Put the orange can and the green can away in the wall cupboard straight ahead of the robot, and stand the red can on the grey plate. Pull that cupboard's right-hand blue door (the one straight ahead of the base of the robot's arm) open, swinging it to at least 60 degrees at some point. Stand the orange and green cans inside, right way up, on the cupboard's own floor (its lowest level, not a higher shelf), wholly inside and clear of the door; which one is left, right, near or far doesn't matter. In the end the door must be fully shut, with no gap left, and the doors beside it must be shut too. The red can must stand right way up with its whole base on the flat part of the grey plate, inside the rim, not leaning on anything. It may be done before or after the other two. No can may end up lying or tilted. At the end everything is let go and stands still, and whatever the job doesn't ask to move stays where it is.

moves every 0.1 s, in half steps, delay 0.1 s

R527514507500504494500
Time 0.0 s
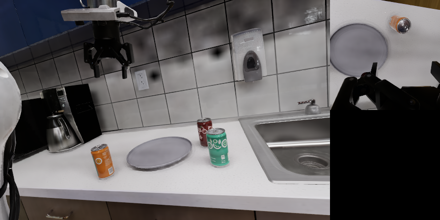C510 R458493381479597515404477515087e434418257

R552528513501506490500
R596550523500510483500
R630568528499514479500
R653582534499516479500
R661588537499514479500
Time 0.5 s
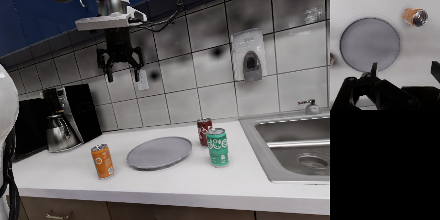C510 R470499384487598517403484520087e435417262

R664590537499510479500
R664590537497508480500
R664588537497506483500
R665584541497504486500
R667584540496502487500
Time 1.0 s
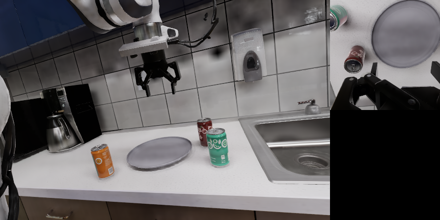C510 R495514389499598519404494529087e440414277

R667586542496500490500
R653580540496498493500
R637572541
R607556537
R583540533
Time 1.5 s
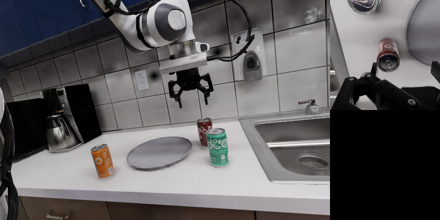C510 R521530394505598517405500531087e450416299

R554520525
R533506518
R518496513
R511492508
R510492507
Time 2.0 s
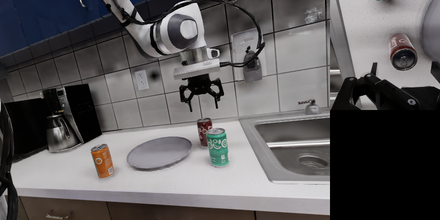C510 R531535397506599516405501531087e455420308

R508496503
R506500500
hold
hold
hold
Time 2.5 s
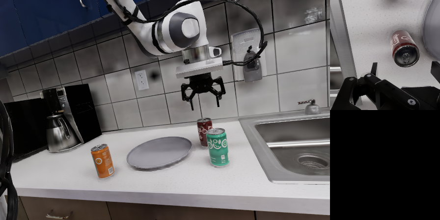C510 R532534398506598517405500530087e455420308

hold
R497498500
R496498501
R497498500
hold
hold
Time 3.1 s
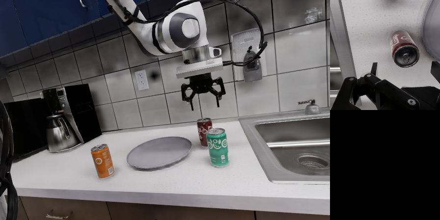C510 R532535398505598517404500530087e455420309

hold
R492520503
R484542507
R483572511
R486598514
R496600516
R504594513
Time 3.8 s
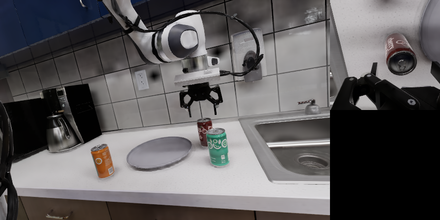C510 R529543400503599516405498530087e457422313

R508570508501500496492
R511546506503500494492
R511522506503500494480
R511506506504500496487
R511500506504500496489
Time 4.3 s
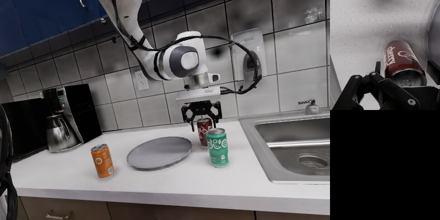C510 R528555401503599515405499530072e459426320

R510498504
R510498504
R508500503
R506500503
hold
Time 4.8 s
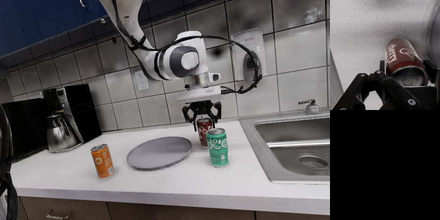C510 R529555401504599516405499530066e459426320

hold
R499504496
R499502496
R499500496500500500490
R497498497500500500490
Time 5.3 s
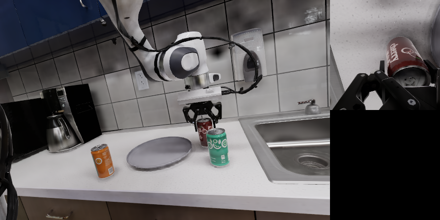C510 R530555402505598517405500530066e460426320

R499498499500500500460
R499498499500500500460
R499498499500500500460
R499498499500500500460
hold
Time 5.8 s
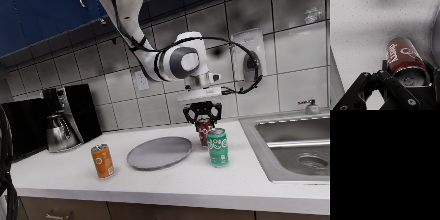C510 R530555401505598517405500530058e459426319

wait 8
R497472500
R496446499
R486416500
R475394500
R451404499
R429426497
R391458496496504501490
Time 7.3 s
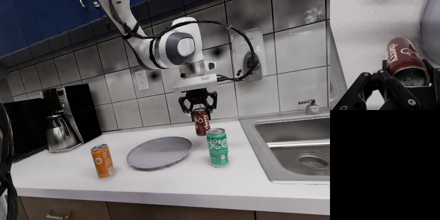C510 R528544403505598519404500528058e456422314

R364480497494504500490
R344490497494504500490
R337490501496506499490
R350486503500506497490
R367484503501506496490
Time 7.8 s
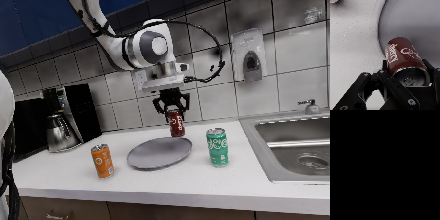C510 R500541404503599516404499527058e448418305

R398496500501506496490
R424508500501506496490
R455532500501506496490
R477550503501506496490
R494552506501506496490
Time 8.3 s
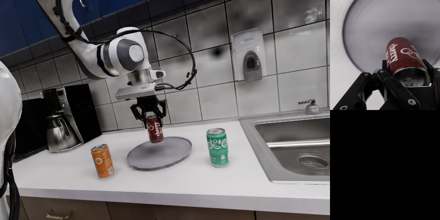C510 R481543403503599516404499527058e444416301

R503550511500506497490
R506540517500506497490
R506530520500506497490
R506522520501506499490
R503516520501506499490
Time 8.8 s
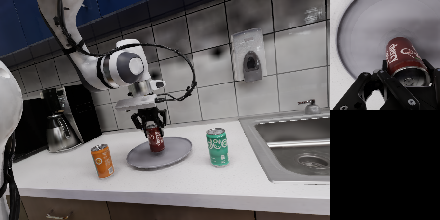C510 R480552402504599516404500527058e445417305

R501514518501506499490
R501514518500506500490
R501510518500506500490
R501506518501506501490
R501504518503506500490
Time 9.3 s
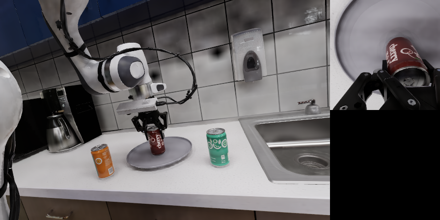C510 R481554402505599516404500527058e445418307

R501504518501506499490
R501504518
R500504517
R501504516
R501504516
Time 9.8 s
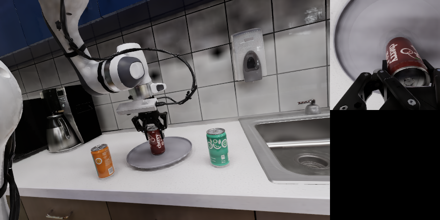C510 R481554403505598517404500528058e445418307

R503504514
R504504510
R504504507
R504504504
R504504501
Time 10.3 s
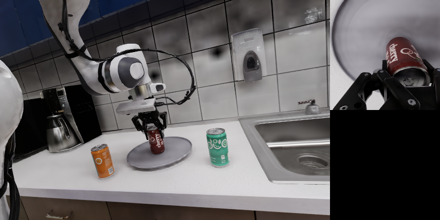C510 R480554404505598517405500530058e445418308

R504504499
R503504497
R504504496
R503504494
R503504494499500501514
R503504494499500501507
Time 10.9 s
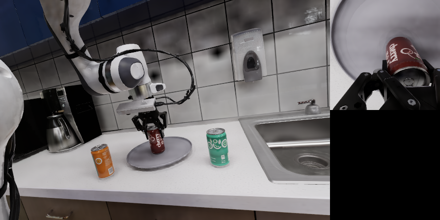C510 R480554405506598517405500530058e445419309

R503504494499500501529
R501502496499500501524
R497468497501498501520
R494434497501498501510
R490386490506498500500
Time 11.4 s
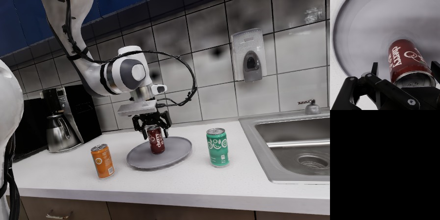C510 R481555404506599516405501531086e445418308

R486346480506496500500
R480318472517494497500
R475304466525492497500
R467304462534488494500
R462312453538484493500
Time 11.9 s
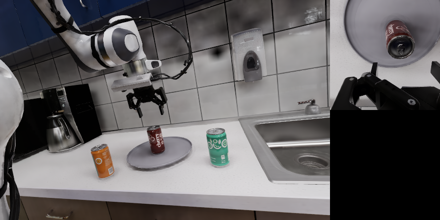C510 R481530407507597525404500528087e442415291

R459320450540480492500
R456324450541480490500
R456326453541480490500
R455328458541482490500
R453330459541484490495
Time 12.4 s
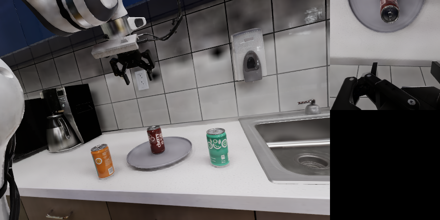C510 R477495404510586550402499521087e437417262

R453334462540488492495
R453334465537492492491
R452336469535494490500
R449334472534498492491
R451332476533504493495
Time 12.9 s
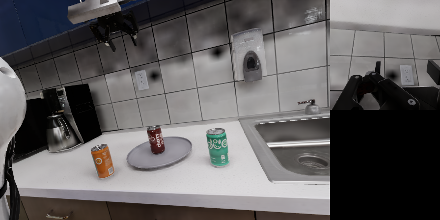C510 R471463401512571570401501516077e433425243

R452332480531508494489
R456332482530512493493
R460334483528512494488
R463334483527514493494
R465336484527514493489
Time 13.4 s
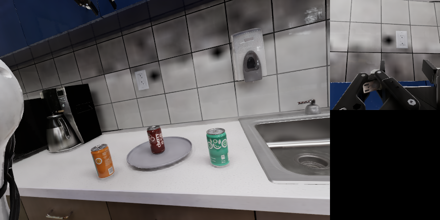C510 R463431399517553583402501520062e428430236

R466338486527514493494
R469354489523514494490
R473370490521514496494
R479400493516512496495
R484426496510510496500
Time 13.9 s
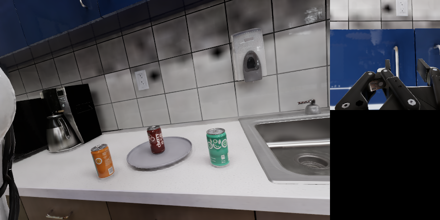C510 R457403397524538589403499526049e422431236

R493458499506508497500
R497480500501506499500
R499492501
R499496501
hold
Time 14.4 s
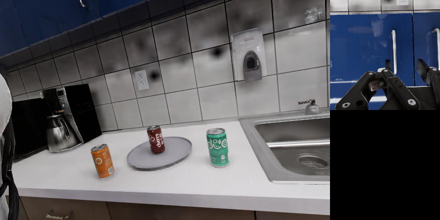C510 R455396397526534591404498528048e419430237

hold
hold
hold
hold
hold
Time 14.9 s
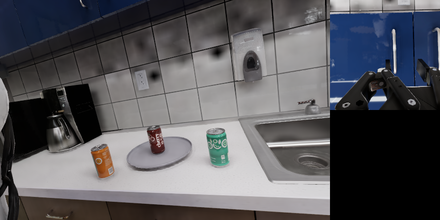C510 R455395397528534590404499530048e418430238

hold
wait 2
R510510518
R520518537
R533530566
R541536589
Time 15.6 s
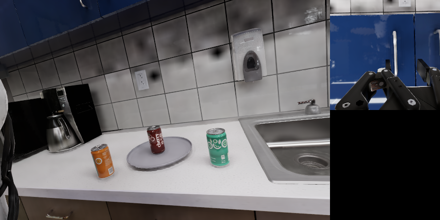C510 R456397399528535589405499530048e418429240

R540534596
R534528593
R523516574504498496481
R514504554504498496481
R504496533506498497473
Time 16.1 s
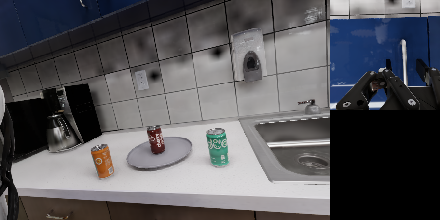C510 R463404413528537589405499530041e421423249

R500490517506498497483
R497488508506498497491
R496490504
R496492504
R496492504
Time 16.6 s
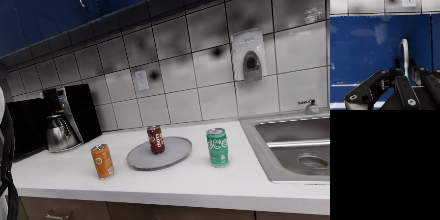C510 R463404416528536589405499530019e422422252

R497496503
hold
hold
R501504501
R501504499499500499492
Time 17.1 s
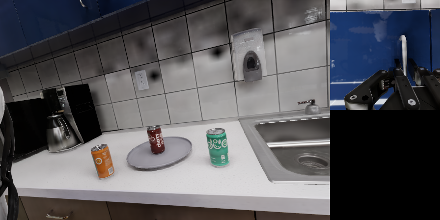C510 R463403416528534590405499530019e422422252

R501504499499500499492
R500502497499500499486
R500502497499500499492
R500500497500500500490
R500500497500500500492
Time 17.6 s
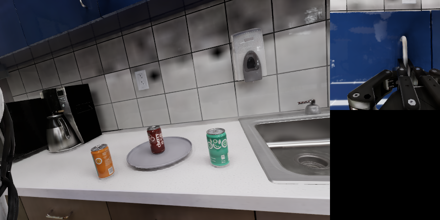C510 R463403417528534590405499530008e422421252

R500500497500500500492
R500502497500500500492
R497500486500498500492
R494502475500494500492
R489502446500488500492
R484502419500484500492
R480502381499476501492
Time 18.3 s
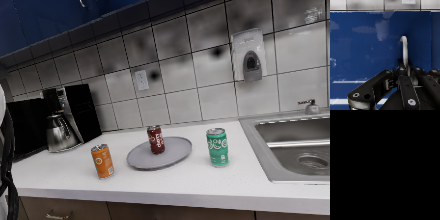C510 R462403414527534590404501528008e423423249

R482502352499470501492
R489502325499466504492
R497502310500464506492
R510502306501462504492
R523500308503462506492
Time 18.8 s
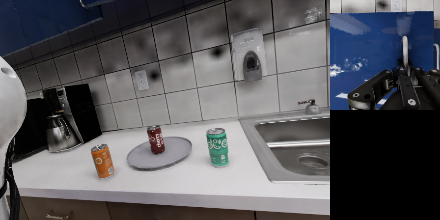C510 R460403394514535593401502514008e430433231

R537500313503462506492
R547500320503462506492
R559500330503462506492
R567500337503460506492
R576500347501460504492
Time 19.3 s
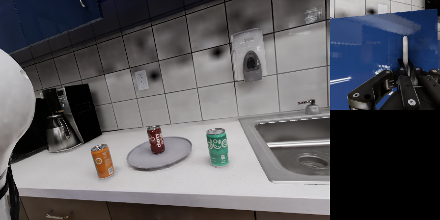C510 R466403358492535593400502491008e443458211

R585500356500460506492
R592502366499458504492
R599502373499458504492e574524506
R606502380497458503492e579504517
R613502387496458504492
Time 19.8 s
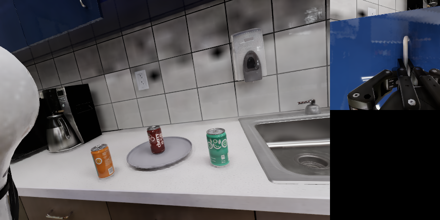C510 R483403330473533590404502471008e453472207

R620502394494458503492
R624502401493456501492
R619502415493458501492e610450562
R615504428492460500492e606444572
R592504445490468499492
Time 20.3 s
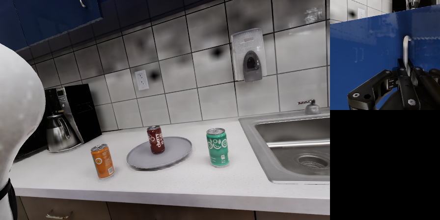C510 R505403312454530583413502451008e468471212

R572504459490474499492
R542504475490482499492
R523504486490488499492
R510504493490494499492
R503504494490494499492
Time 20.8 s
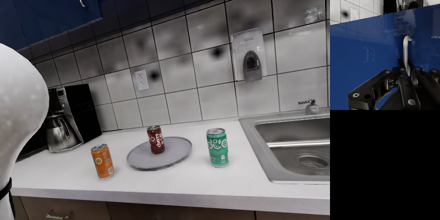C510 R516403306445530578418501442008e479468218

R501504496490494499492
R501504496493494499492
R501504496493494499492
R501504496493496499492
R501504496493496499492
R501504496493496499516
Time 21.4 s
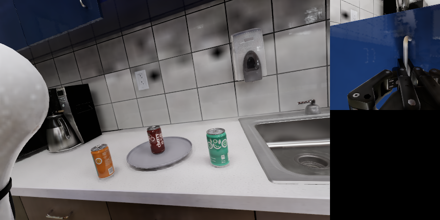C510 R516403306445531578418501442008e479467219

R501504496493496499516
R501504496493496499524
R504504501493496499515
R521506490494496500506
R538508476496496501500
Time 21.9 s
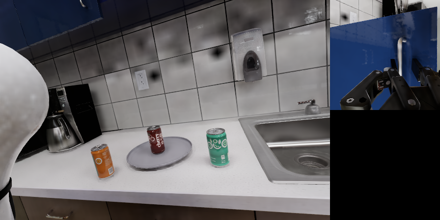C510 R515404303445533577419501442032e478466219

R554522475496500501500
R562538477496502501500
R561572513493508499512
R557600548490512496512
R549626578489516494519
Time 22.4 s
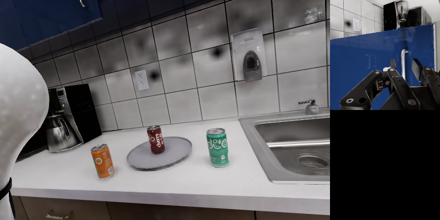C510 R523410299447536577418499443038e479465220

R542642596489520494510
R537654602492522494518
R531660602493522493510e449542455
R525660602493522493518e448534459
R524658603492522492509
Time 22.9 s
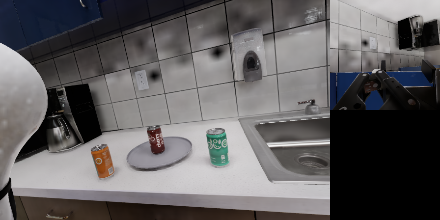C510 R534434314458545578411497454063e475469216

R520658605490524490516
R516656609490524490508
R504656609490524490512e459508479
R494656607490526490505e456500482
R479656603489528492507
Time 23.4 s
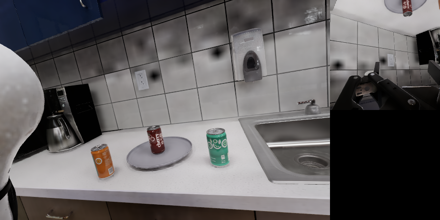C510 R540459329470553580406497467080e469472212

R467658600486530492500
R455656599484532493500
R445652600484534496500
R438650599483536497500
R435650596482538496500
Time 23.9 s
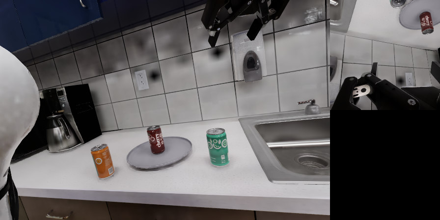C510 R537491346488562578401499486087e462467211

R442656581475540497500
R449660568467542499500
R460650548470532499500
R470638535476524499500
R477606528487514499500
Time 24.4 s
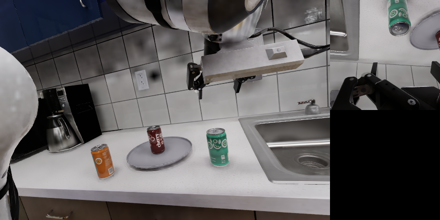C510 R531520356505574567400499508087e460449220

R480576528496508499500
R477538531e527478535
R475510534507502501500
R470494535510500501500
R467488538511498503500
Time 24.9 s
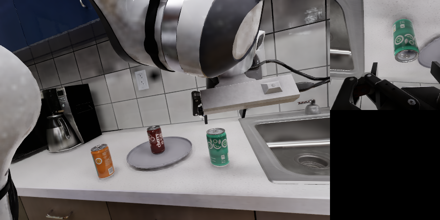C510 R533534354509580560401501513087e464438231

R466486540511498503500
R466484540513498501500
R469486537511498503500
R476488527508498503500
R486490514507500501500
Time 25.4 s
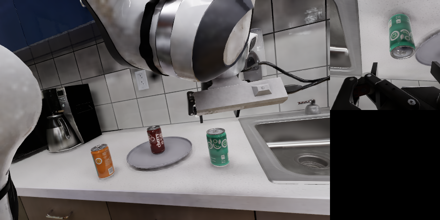C510 R530533358509578562401501513087e465438232

R496492504
R500496497
R501500496
R503502494
R503502494
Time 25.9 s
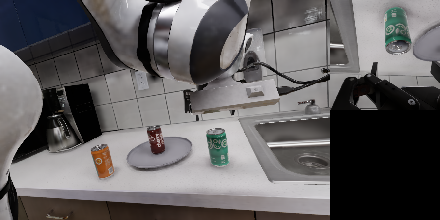C510 R529532360508576565401499513087e465440230

R501502496
R501502496
R501502496
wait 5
R501524513
R503546525
R506578542
R508602554
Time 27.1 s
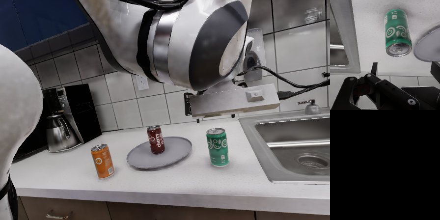C510 R528535360508576565401499514087e468439233

R511606551
R520596542494498497500
R524572530494498494492
R528550520496498493492
R525528511497500494480
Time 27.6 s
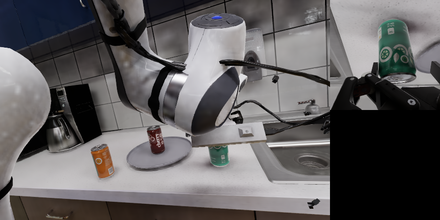C510 R527550368507576565401497513086e483438247

R521516504499500496487
R520508503499500496488
R516506501
R514506503
R514506503
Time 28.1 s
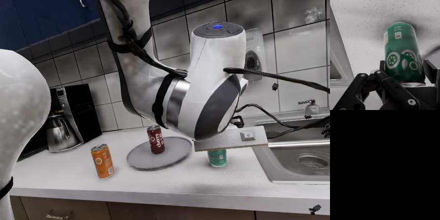C510 R528553369508576564401499514065e485438251

R513504504
R510502504
R506500503
hold
hold
